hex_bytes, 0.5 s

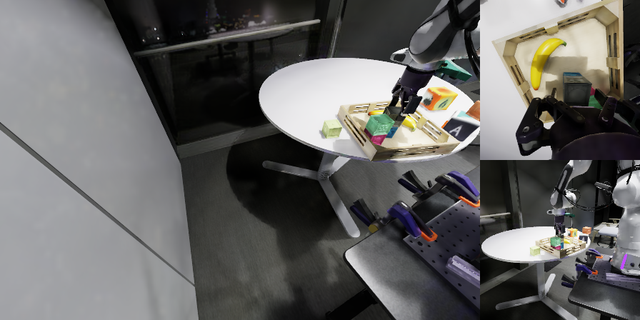R 542 445 617, 0 100 -1, -24 -1 -97, 88. Camera 543, -6 72 69, 100 8 0

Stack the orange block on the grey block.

9717E75B08118847A3000
